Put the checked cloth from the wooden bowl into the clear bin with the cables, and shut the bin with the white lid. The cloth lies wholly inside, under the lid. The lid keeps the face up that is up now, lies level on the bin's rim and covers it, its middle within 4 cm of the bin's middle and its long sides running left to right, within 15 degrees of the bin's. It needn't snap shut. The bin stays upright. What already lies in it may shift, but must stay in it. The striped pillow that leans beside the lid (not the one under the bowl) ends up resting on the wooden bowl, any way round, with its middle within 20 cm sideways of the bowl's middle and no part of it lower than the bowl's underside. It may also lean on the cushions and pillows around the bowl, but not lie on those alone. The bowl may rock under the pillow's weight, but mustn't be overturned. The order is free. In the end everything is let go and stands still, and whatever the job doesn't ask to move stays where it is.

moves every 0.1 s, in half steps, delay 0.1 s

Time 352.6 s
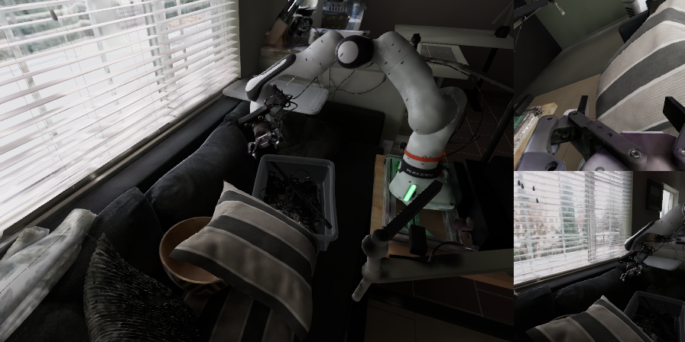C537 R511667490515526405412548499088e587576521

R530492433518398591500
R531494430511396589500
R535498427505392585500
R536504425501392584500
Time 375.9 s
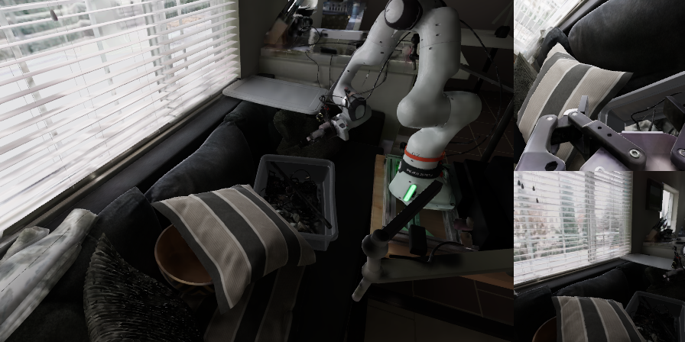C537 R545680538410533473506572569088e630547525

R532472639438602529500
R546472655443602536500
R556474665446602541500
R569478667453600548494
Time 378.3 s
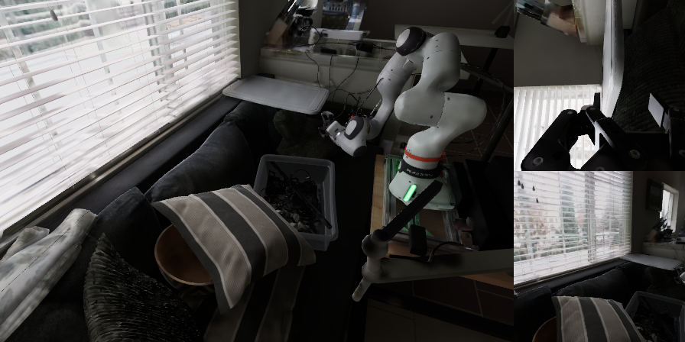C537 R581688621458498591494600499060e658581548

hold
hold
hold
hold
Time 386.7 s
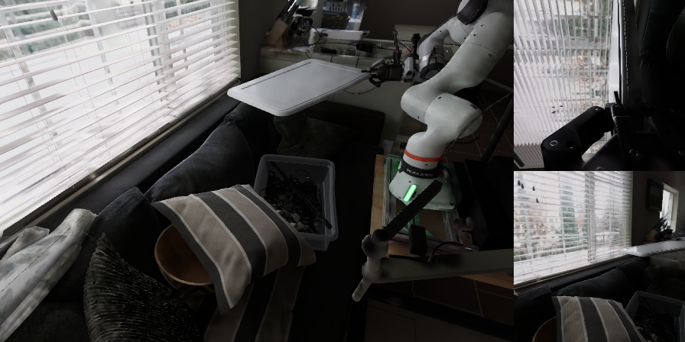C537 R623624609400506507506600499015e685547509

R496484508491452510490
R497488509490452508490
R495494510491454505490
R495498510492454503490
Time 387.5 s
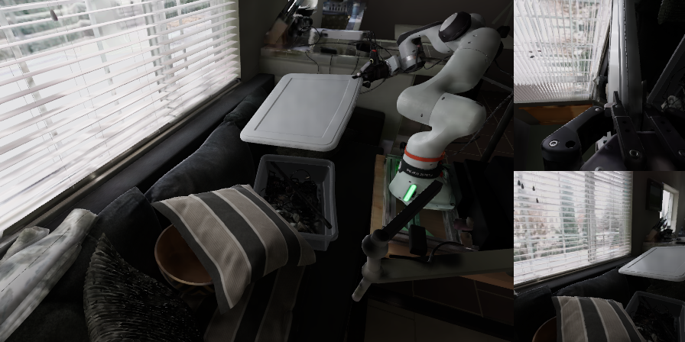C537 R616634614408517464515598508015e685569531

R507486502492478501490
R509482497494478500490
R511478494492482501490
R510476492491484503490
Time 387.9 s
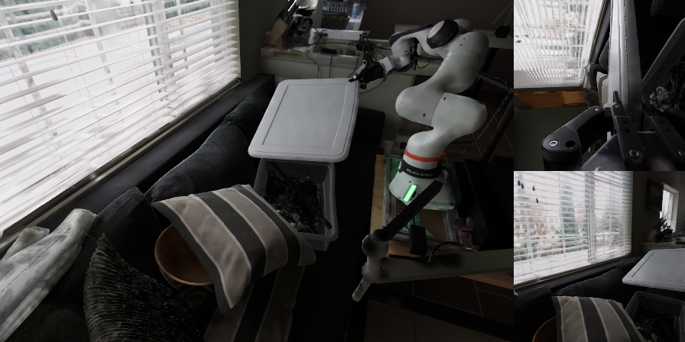C537 R614638616413523456518597513015e680576538

R511474490491486503490
R511474490490486501490
R511472488488488502490
R510470486488490502490
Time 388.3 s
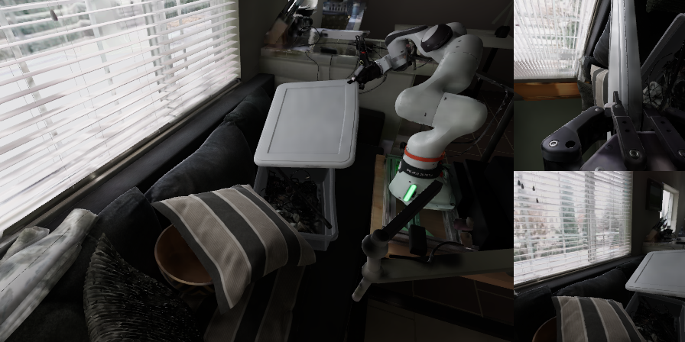C537 R613641618417526451520597517015e678580541

R510468486489492504490
R513464483487494504490
R515462482487494504490
R516460480487496504490
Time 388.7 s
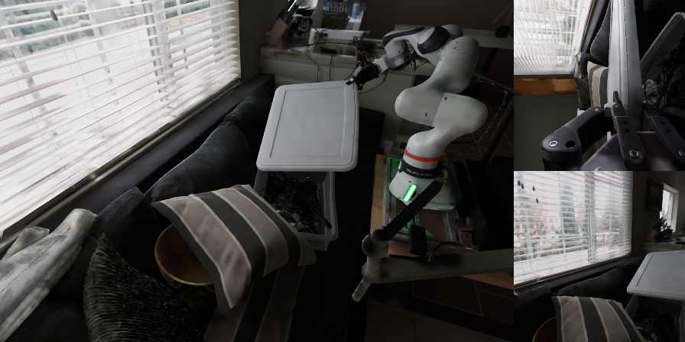C537 R612642618418527449520596519015e676582543

R516458480485496505490
R516458478485496505490
R516458478485496505490
R513462481487498504490
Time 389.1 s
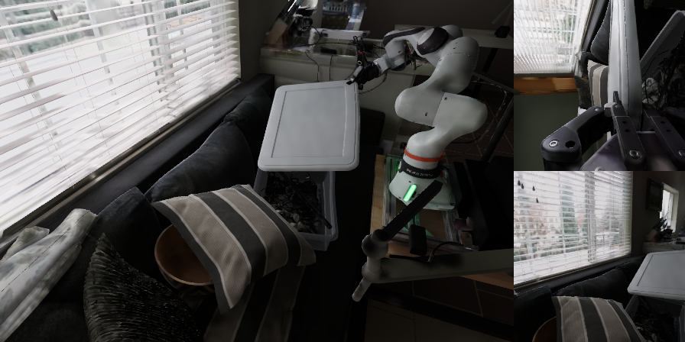C537 R613642618419527448520596518015e676583543

R508468487489500506490
R503478491493500504490
R502486493
R501494496
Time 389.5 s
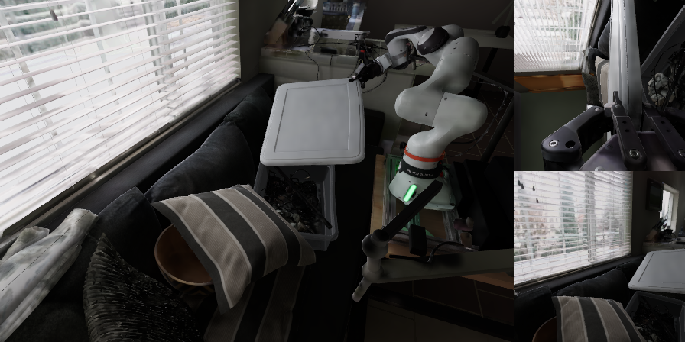C537 R614638616419523446519597513015e676583543

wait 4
R500506494
R503512491504502499490
R511528477508502497490
R518544466511504496490
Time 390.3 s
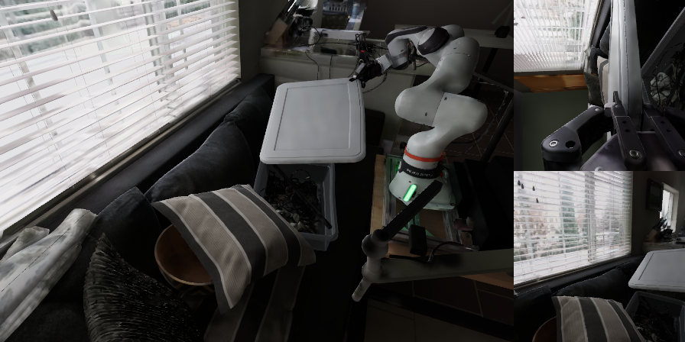C537 R614638616419522446518598512015e677582542

R526564453517506494490
R531576443521506493490
R525562449518502492490
R524566441518500490490
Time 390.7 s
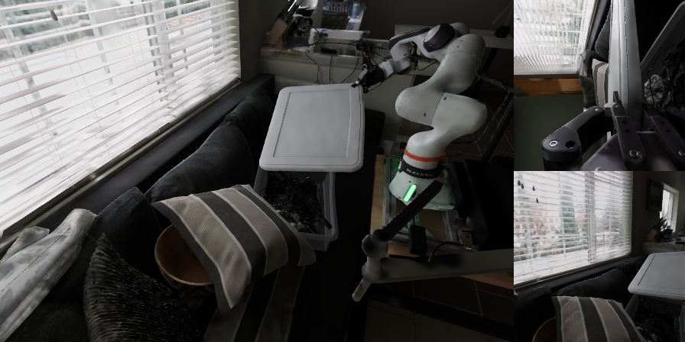C537 R618645612417524450518597515015e680578539

R523570437520500489490
R517556450518498490490
R518560446518498492490
R517562444519496494490
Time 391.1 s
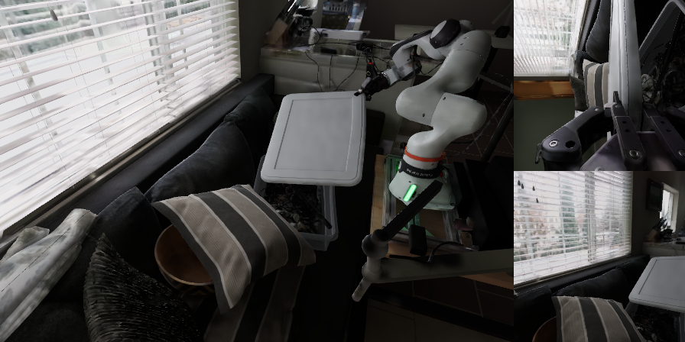C537 R621652606416527453521596519015e683574535

R515570438519496494490e499462477
R512574437518496496490e498468482
R509572438516494497490
R504568442515494499490
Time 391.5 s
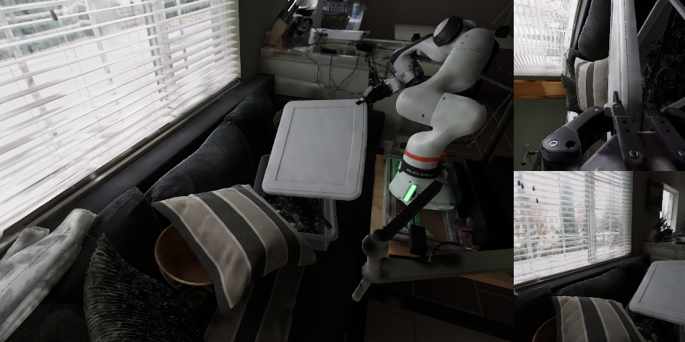C537 R623662599416530455522595523015e684571533

R502564449513494500490
R502562455511494502490
R500560462509492503490
R500560468508492504490
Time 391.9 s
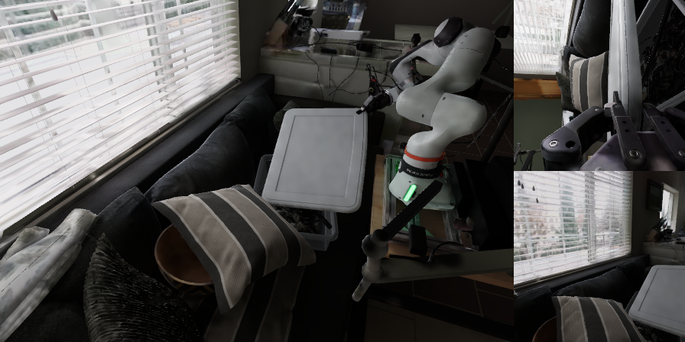C537 R623670592416530456521595525015e685571533

R497562473506492504490
R497562478506490504490
R497554484507490502490
R496552487506490500490
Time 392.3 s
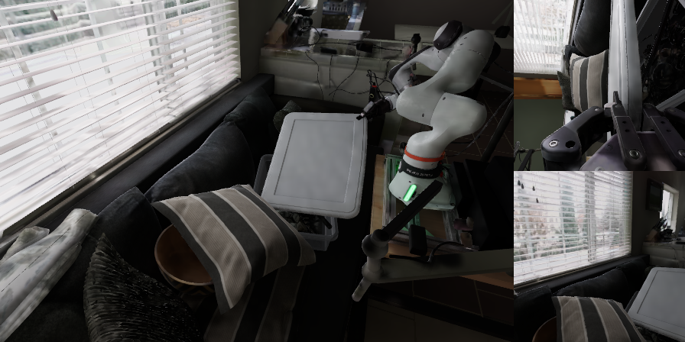C537 R623676589415527455518596524015e686574534

R497550491506490500490
R497548492506488498490
R496546493506488498490
R496546495506488498490
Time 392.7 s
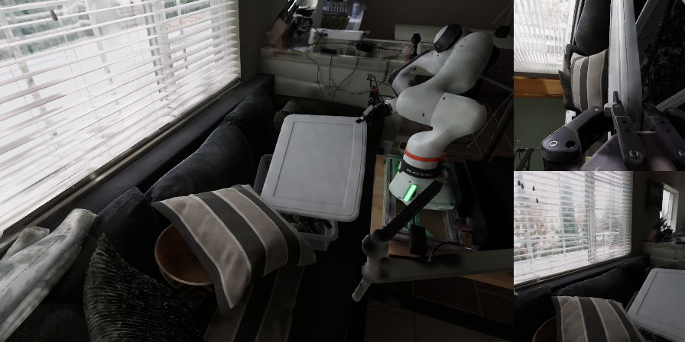C537 R623680587414525455516596523015e687577535

R496546495506490498490
R494546496506490498490
R495542497506490498490
R496540499508490497490
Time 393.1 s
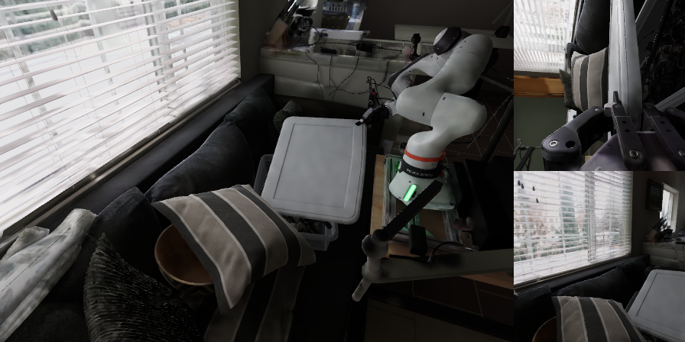C537 R623682586414524454515596522015e688579535

R496536501508490497490
R496532501508490497490
R496530501507490496490e484514516
R496528501507490496490e484512516
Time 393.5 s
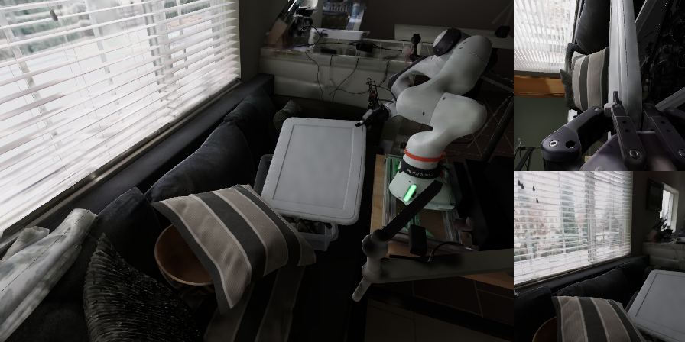C537 R623684586414523454514597522015e688581536

R496526501507490496490
R494522502508490497490
R496520501506492498490
R496516499503492497490
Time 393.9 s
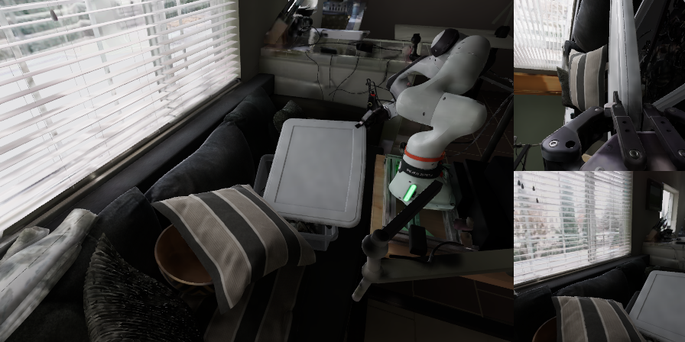C537 R623685586415525453515596524015e687581537

R498510501
R499504503
R505496503
R509494501
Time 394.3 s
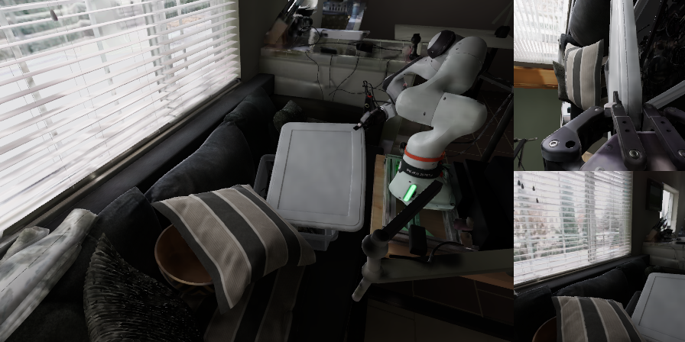C537 R621688586418526450515595526015e685583538

R509492501
R506492500
R504492499
R502492499
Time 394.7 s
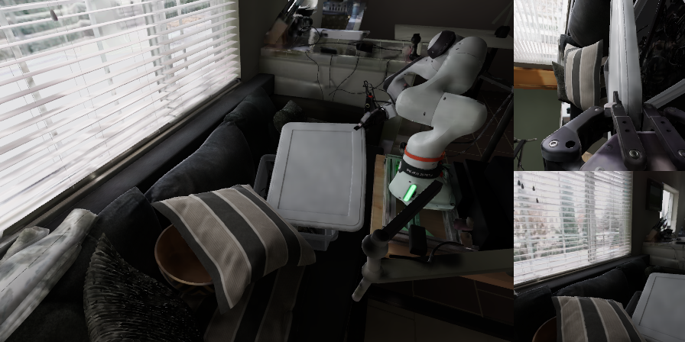C537 R622688586417527451516595526015e685583538

R499492498
R497492497
R497492497
R497492497
R497492497
R497494497
R498494494
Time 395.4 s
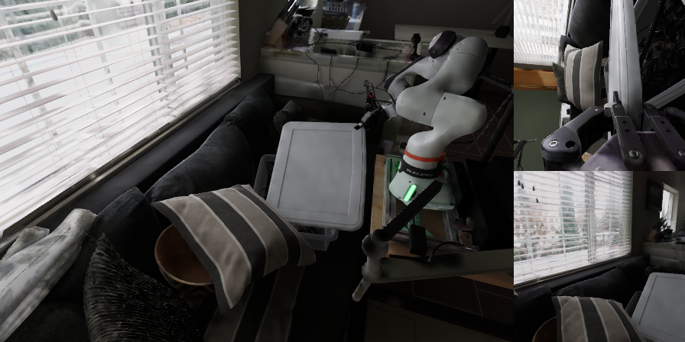C537 R622688587417527451515595526015e686583538

R499496496
R499498496
R501498496
R501500496
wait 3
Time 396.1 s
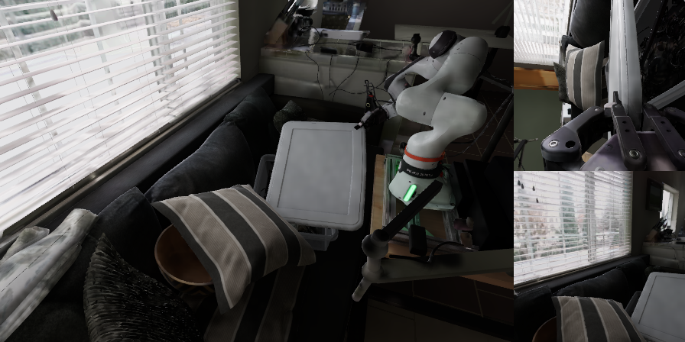C537 R622687586417526451515596526015e686583538

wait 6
R498506501
R498510501498500501490
R496522499497500503490
R493532498495498504490
R489546498494498506490
R487556498492496507490
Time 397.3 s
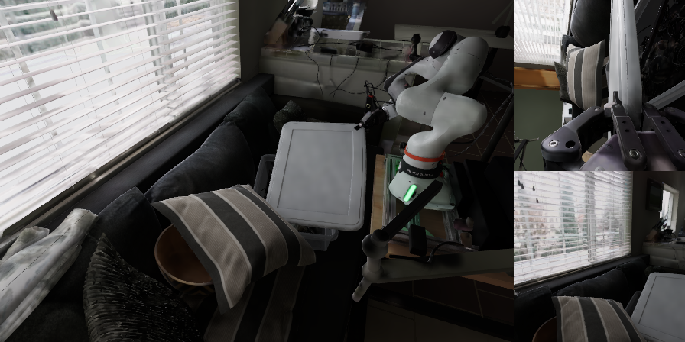C537 R622688585417525451514596524015e686584538

R486562503490496508490
R487566506490494508490
R487568506490494508490
R487570506490494508490
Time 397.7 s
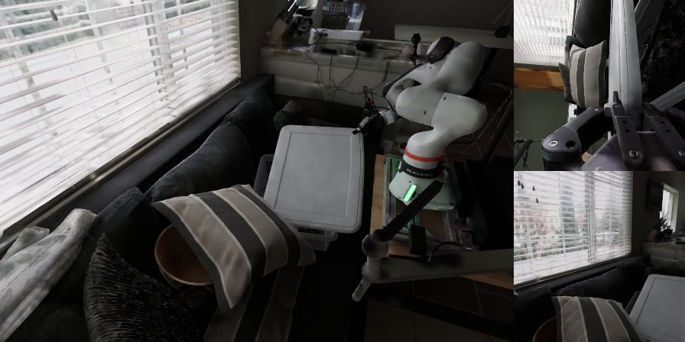C537 R620694584416520450511597521015e686590540

R489570504490492508490
R488572502489492506490
R488572502489492506490
R488572502489494506490
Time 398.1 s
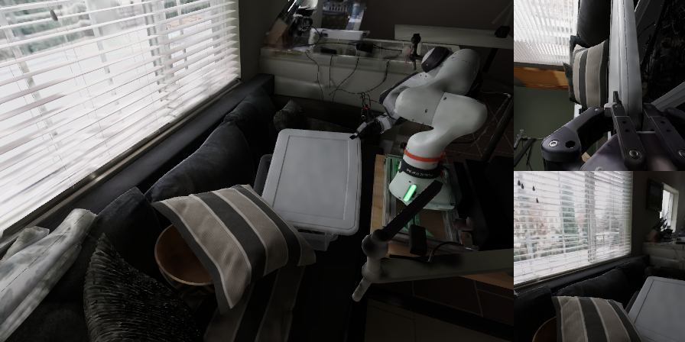C537 R618701583416515448507598517015e685599542

R488570502489494506490
R487570500489494504490e462594519
R487568500489494504490e459592516
R485566501491494503490
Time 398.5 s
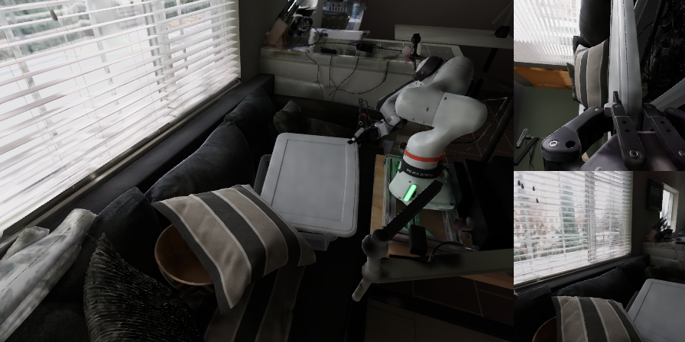C537 R616708583416510447504599513015e683609544

R480562504491496505490
R479560505489498506490
R480558504489498506490
R482556504489498506490
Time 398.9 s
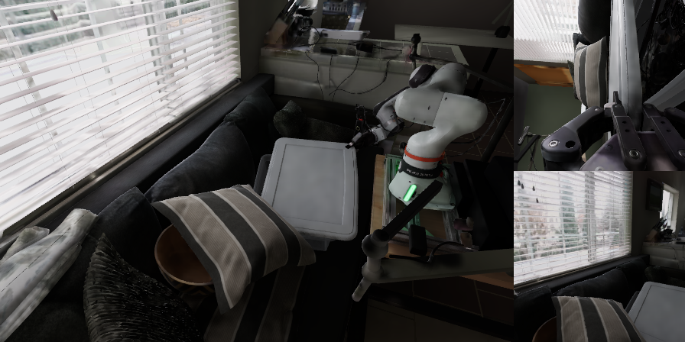C537 R614714583417508445502599511015e680617545

R487546504491498503490e453572505
R487544504491498503490e453566505
R489540504492498503490
R485538501494498502490
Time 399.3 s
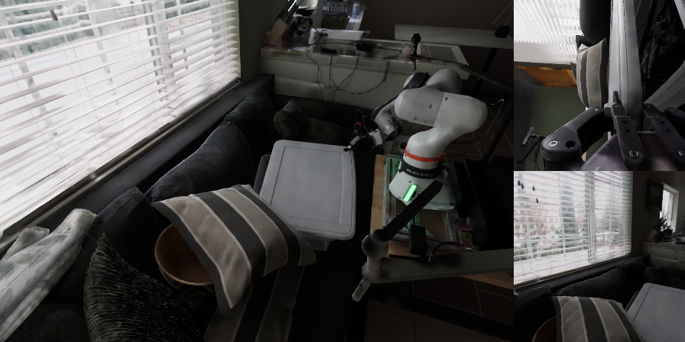C537 R613718583416504445500600507015e676624545

R489534499
R491534497494498502490
R491534497492498503490
R490532495492498503490e461550498
